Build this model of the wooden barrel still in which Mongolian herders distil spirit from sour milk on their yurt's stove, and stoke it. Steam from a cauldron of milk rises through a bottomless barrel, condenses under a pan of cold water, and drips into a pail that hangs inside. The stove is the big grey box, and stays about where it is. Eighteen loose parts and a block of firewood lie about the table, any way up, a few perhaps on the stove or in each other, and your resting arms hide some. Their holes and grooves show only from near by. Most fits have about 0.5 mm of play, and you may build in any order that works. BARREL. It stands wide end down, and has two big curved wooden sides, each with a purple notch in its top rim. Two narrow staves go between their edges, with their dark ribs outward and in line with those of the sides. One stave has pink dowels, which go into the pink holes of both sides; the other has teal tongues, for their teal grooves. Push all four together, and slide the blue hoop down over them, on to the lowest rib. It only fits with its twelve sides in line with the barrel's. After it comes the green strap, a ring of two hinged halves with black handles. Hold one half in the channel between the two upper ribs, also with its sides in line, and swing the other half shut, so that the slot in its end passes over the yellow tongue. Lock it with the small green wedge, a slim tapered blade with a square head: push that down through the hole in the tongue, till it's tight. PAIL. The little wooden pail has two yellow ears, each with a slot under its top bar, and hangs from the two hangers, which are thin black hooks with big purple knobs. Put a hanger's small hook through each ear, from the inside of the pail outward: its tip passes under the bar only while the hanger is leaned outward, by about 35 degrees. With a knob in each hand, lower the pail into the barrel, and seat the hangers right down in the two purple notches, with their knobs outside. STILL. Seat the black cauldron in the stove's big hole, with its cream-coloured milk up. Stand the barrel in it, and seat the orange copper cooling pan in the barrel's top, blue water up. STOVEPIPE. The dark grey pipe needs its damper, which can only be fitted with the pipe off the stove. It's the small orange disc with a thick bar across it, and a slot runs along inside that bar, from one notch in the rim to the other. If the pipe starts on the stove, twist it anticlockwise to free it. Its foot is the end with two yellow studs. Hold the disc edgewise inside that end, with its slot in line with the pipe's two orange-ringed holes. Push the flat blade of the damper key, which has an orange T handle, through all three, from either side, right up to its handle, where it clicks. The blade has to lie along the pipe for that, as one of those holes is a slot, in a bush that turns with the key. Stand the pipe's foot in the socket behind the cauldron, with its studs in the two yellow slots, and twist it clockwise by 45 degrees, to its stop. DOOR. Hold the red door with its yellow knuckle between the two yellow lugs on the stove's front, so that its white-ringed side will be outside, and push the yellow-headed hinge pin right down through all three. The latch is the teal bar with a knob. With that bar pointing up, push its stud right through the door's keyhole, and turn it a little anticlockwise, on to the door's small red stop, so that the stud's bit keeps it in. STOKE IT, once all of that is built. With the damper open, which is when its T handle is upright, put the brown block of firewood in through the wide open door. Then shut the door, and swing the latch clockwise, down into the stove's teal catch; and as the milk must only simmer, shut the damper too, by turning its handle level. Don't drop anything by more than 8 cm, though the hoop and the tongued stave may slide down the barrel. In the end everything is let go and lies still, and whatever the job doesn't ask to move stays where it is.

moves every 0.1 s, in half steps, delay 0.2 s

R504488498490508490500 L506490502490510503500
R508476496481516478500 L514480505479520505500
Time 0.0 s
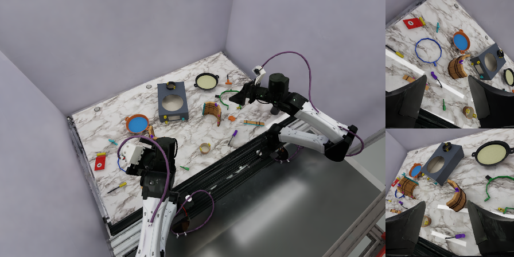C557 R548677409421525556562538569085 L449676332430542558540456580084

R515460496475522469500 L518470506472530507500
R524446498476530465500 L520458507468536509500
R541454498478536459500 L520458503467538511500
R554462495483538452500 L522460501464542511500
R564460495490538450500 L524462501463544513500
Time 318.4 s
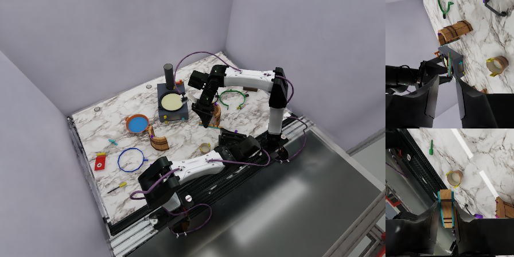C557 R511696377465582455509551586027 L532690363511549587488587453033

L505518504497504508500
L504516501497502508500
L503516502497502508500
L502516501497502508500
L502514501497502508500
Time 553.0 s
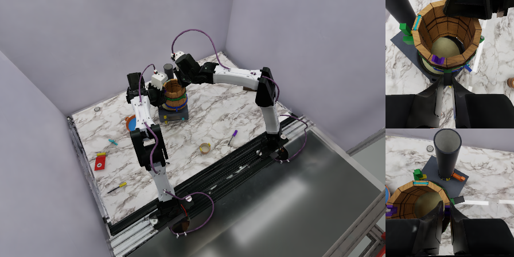C557 R480684440451554569578491562013 L463692414554553565579495439015

R484468505506510509490 L478466509513508502490
R484468505506510509490 L477466511513508502490
R489466504507508510490 L484464511513508502490
R495464504507508510490 L490462510513508502490
R499464502507506510490 L495462506513506502490
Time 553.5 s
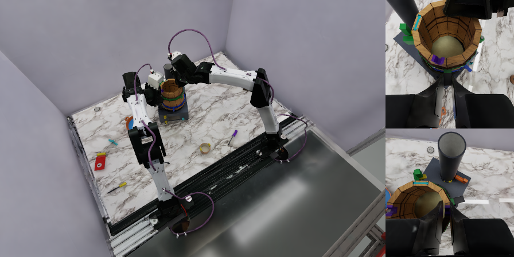C557 R477685440453554570579491560013 L459693415555553564578495437015

R499464502507506510490 L495462506513506502490
R498464503508506509490 L495462506513506502490
R499464502508506509490 L495462506513506502490
R498466503508506509490 L497464508512504501490
R499470504507504508490 L498468506510504500490
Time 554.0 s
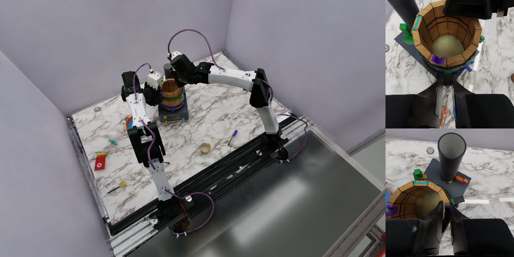C557 R477684440454554570580491559013 L458692415556553564577496436015

R502478504504502505490 L504476505508502499490
R505482504 L506480505507502498490
R506488502 L508484503505502496490
R506488502 L508484503505502496490
R506488502 L508484503505502496490
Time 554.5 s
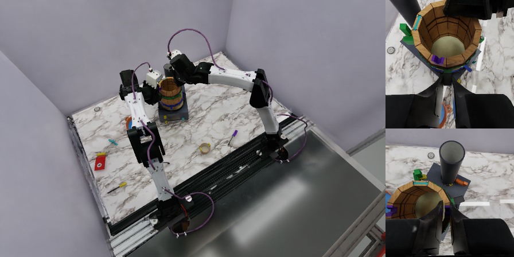C557 R476682441453551572581492558013 L457690416555553565576499436015

R504492501 L506488502
R502494501 L506490499
L504492498
L502494497
R496500495 L502496497
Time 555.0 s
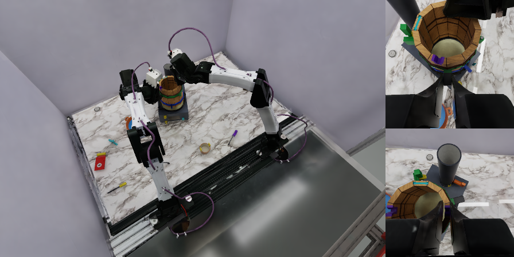C557 R477681441454550574582491557013 L457689417557550565576500435015

R496500495 L502496497
R496502495 L501496498
R496502495 L501496498
R496502495 L500496497
R495502496
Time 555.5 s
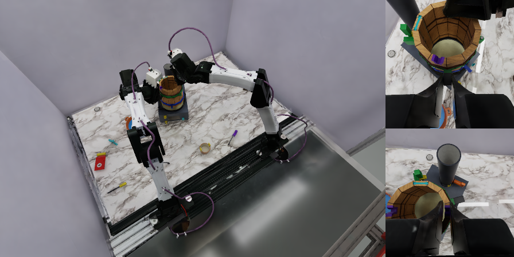C557 R477680441454550574582491557013 L458689417557550565576499435015

R497502498
R497504498
R497506498
R497506498
R500508500 L500508500
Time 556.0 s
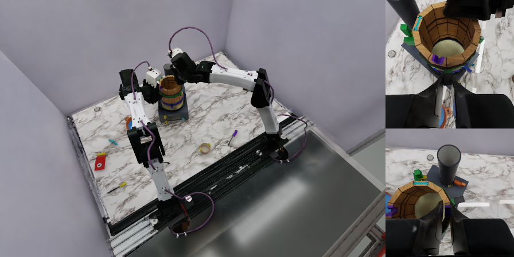C557 R477680441453550573582492557013 L458688416557550565576498435015

R500510503500500503490 L501512498
R500518503 L503518500500498503490
R500524500500498503490 L504524498
R497528500 L501528498
R494528501 L496530502
R494528501 L495530504
R494522501 L495524504
R495520504 L495522504
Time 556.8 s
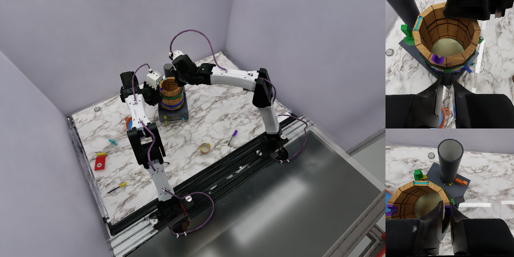C557 R477683440452550572581493559013 L458691415557550566576498435015

R496518505 L496520505
R496520505 L496522505
R496520502 L496522505
R496516502 L496520505
R498514503 L498516503
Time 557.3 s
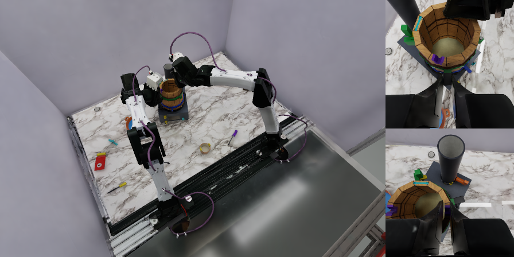C557 R477685440452550572581493559013 L458693416557550566576498436015

R498514503 L498516503
R499512502 L498516503
R499512502 L499514502
R500510503 L497512500
R502508501 L498512499
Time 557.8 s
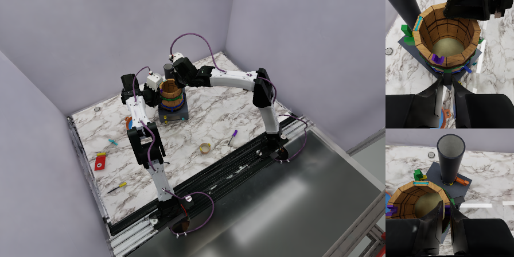C557 R476686441451549572581494559013 L458694416556549566577499436015

R502504501 L498508499
L498506499
L498504499
L498504499
L498504499
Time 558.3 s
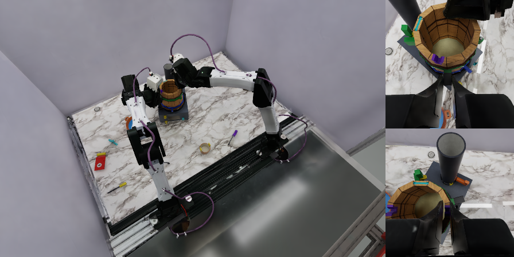C557 R476687441451549572581494559013 L458694416556549566577499436015

L498504499
L500504500
L500504500
L498504499
L498504499
L498504499
L500502500
R500500500 L500500500500500500490
R500500500500500500521 L500500500500500500515
R500500500500500500521 L500500500500500500515
R500500500500500500519 L500500500500500500513
R503504500
R503504500 L498508499
R503504500 L498510499
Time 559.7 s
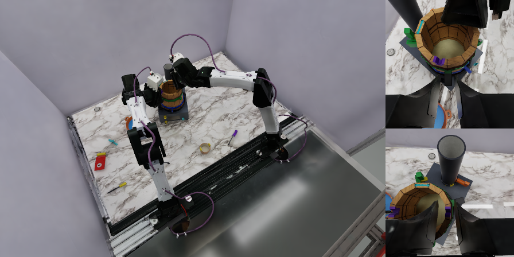C557 R476686441451548573581495559032 L458693416555549567577501436028

R503504500 L498510499
R508500493 L495506494
R512496487 L490502487
R517490478 L486498482
R524486468 L485492476
R526484462 L480486470
R526488462 L478480469
R524496468 L483474470
